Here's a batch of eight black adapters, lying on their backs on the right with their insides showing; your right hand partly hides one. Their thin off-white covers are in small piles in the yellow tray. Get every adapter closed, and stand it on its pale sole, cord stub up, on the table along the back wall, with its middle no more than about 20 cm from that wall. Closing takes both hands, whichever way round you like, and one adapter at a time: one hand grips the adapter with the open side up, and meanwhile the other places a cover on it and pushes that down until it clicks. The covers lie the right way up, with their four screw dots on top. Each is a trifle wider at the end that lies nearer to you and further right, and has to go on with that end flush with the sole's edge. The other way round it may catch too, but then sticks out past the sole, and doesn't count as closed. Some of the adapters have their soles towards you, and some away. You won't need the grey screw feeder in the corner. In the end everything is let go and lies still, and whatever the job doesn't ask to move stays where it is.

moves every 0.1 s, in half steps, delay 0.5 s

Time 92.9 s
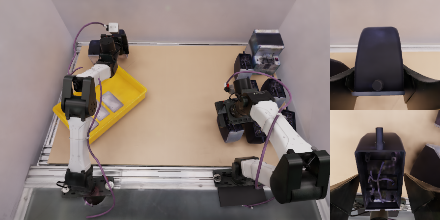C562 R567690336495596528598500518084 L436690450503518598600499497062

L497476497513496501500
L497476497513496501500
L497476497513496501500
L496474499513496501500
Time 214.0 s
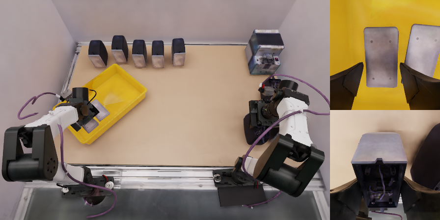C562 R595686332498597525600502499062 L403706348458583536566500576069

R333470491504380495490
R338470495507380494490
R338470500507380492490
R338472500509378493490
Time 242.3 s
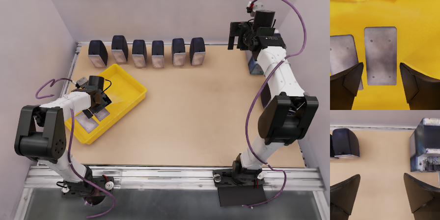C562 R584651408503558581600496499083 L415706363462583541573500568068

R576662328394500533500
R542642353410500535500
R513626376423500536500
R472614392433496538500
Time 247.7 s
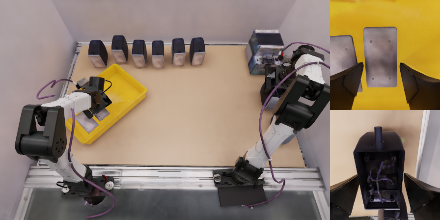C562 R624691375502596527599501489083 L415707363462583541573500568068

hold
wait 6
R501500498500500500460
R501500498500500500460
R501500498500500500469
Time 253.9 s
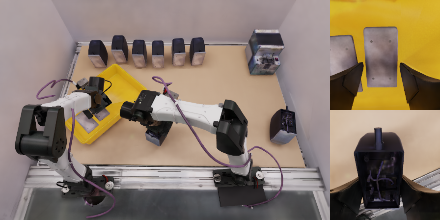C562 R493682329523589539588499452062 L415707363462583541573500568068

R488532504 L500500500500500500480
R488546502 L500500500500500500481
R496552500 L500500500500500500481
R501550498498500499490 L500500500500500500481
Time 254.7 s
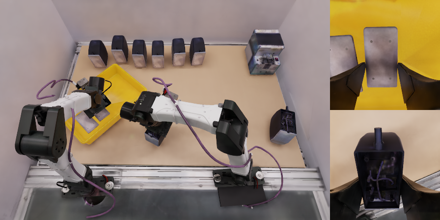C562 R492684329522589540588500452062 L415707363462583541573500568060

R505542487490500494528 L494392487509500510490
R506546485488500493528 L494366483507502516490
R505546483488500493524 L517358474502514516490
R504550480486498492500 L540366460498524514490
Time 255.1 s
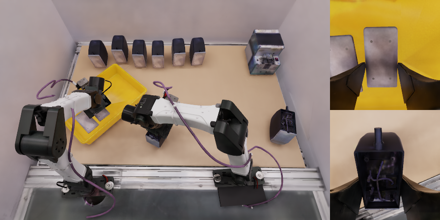C562 R492688329522589540588500452062 L415707363462583541573500568060

R505548483478496495500 L577396432494544510490
R507544488470494499500 L602420414491558505490
R514538502456492508500 L614438399490566503490
R520530515443492518500 L618448394489570500490
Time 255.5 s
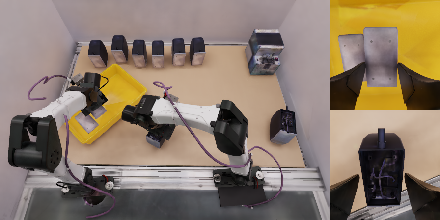C562 R492688329522589540588500452088 L414691362459580545573499568060

R526524528430492528500 L622462394489572500490
R525522529424490534500 L624470395491572501490
R516524526419486541500 L630478397496572500490
R505518526416486548500 L633482400501572498490
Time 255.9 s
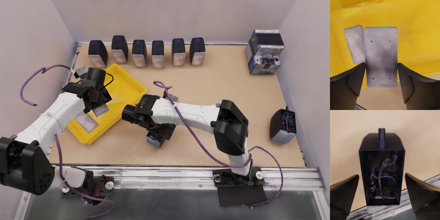C562 R493688330521590537588499453088 L428676353469578554587501549060

R496528520416486548500 L635486399503574497490
R493546512412486547500 L635490399506574496490
R488566497414488541500 L626496402506570496490
R485572490420490539500 L619498408506566496490
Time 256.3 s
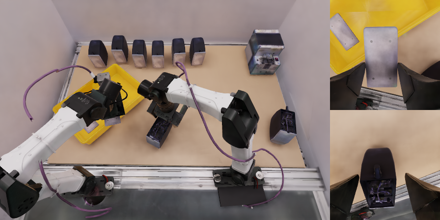C562 R501684341509599514586499450088 L448670338491580560599502513060

R483568482436492530500 L592500433503548497490
R483562482451496525500 L569502452503536499490
R484548481464496520500 L545502475501520498490
R481538482470498516500 L530494489501512496490
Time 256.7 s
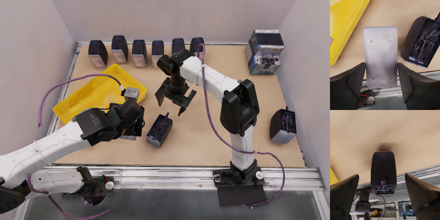C562 R504683350492599491586502450088 L467669324513579560598501478060

R483538482473500513500 L524490494500508494490
R483540482473500513500 L524490494500508494490
R486542481472502510500 L523490496500508494490
R486542481472502510500 L523490496500508494490
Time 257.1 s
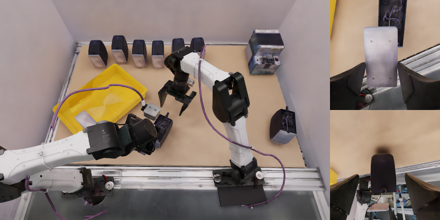C562 R505688351484594470588500452088 L479670313526579556589502454060

R487540484475502509500 L521492496500506494490
R489530485479502509500 L517492496502504494490
R490514487486502507500 L510494497
R491504490493502506500 L504496500
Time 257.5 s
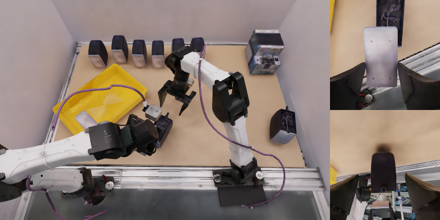C562 R504688351482594469588501453088 L479670313527579555589502454060

R493500495
R496500499
hold
hold
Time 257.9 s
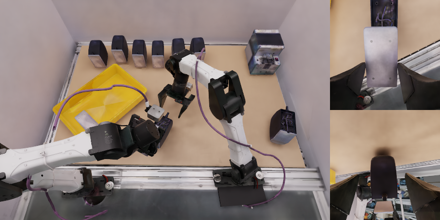C562 R504693350481590461588498453088 L482669312530578555587501451060

hold
hold
hold
hold
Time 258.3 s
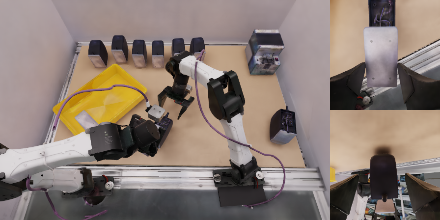C562 R503693349479588459588499452088 L483669312531578555587500451060

hold
hold
hold
hold
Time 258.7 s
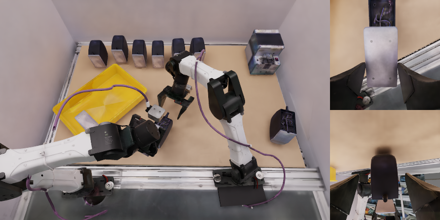C562 R503693349478589459588499452088 L483669312531578555587500451060

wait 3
R497498497499500502500 L508500512501502498490
R491500494499502504500 L520500521501504498490
R487504484495502507500 L533504546501506496490
R482506475494502509500 L547508566501506496490
R476504469494502509500 L550514579500506494490
R470498466496502509500 L551518577500506494490
R468492468499502508492 L543520558500508494490
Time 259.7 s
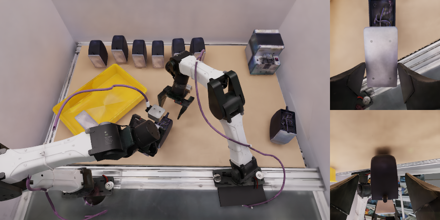C562 R503694349479589459588499452088 L483669312531577555587500451060

R471490471499502508492 L535518542500508496490
R477488478500502506492 L524512525498506495490
R483488482500502506500 L516510515497506497490
R487486488500502506500 L511504509498504495490
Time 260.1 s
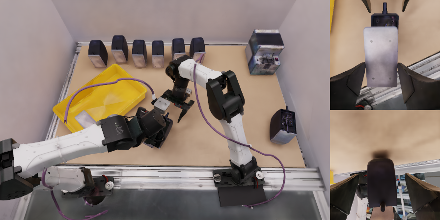C562 R502697345479587456588497452088 L487672323528578556588502452060

R489486491500502506500 L511500504498504495490
R489484496500502506500 L509500504498504495490
R489484496500502506500 L508500501497504497490
R490484494 L508500501497504497490
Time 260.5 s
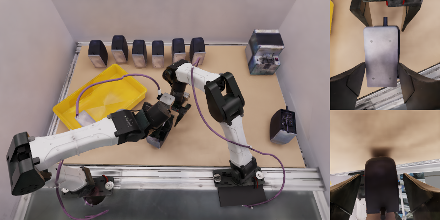C562 R500698341479587455588497452079 L490676328528578556588504452060

R490484494 L508500501497504497490
R491486494 L507500503497504497490
R493490497 L506500502
R496498499 L504498501
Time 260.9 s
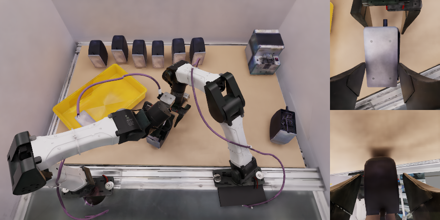C562 R500698341479587456588497452079 L490676329528578556587503452060

L504498500
hold
hold
hold
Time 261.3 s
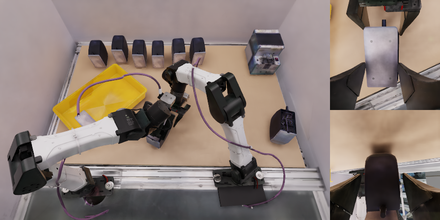C562 R499696341476586456587500452079 L491676329530578555587502451060

hold
R500502500501500498462
R502502501501500498462
R502502501501500498473
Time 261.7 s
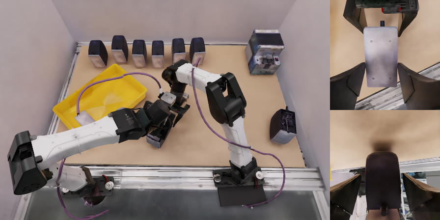C562 R498696340475586456587500451079 L491676329531578555586501450060

R500502500500500500481
R500502500500500500481
R500502500500500500481
hold
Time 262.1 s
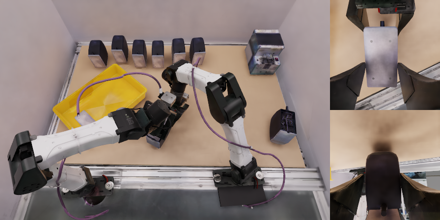C562 R498696340476586456587500451065 L491676329531578555586501450060

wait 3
L499502502
L501502503503500499490
L501506503
L499510502
L496516499
L491520496
L489522496
L487522495
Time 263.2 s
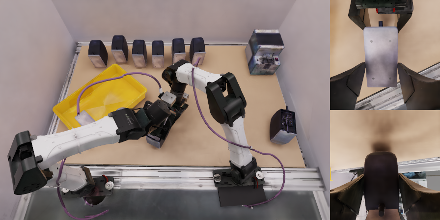C562 R499696340476586456587500451061 L491676329531578555586501450060

L487518495
L487518495
L487518495
L485518494
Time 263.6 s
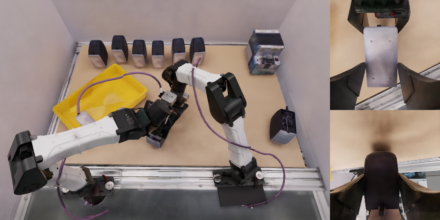C562 R499696340476586456587500451061 L493676330533577556586500450060

L487514495
L493504497
L496496500
L497496501
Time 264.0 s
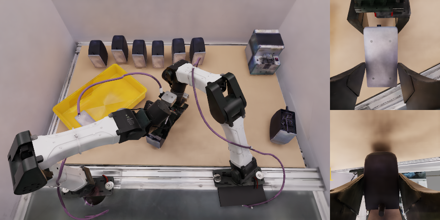C562 R499696340476586456587500451061 L493676330533576556586500450060

L497496501
L499496502
hold
hold
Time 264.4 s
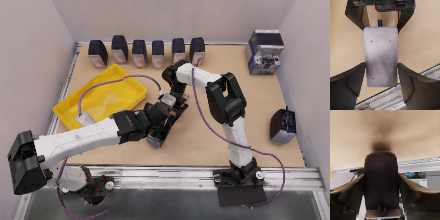C562 R499696340476586456587500451061 L491678329531578555586501450060

hold
hold
L501500498
L501502498
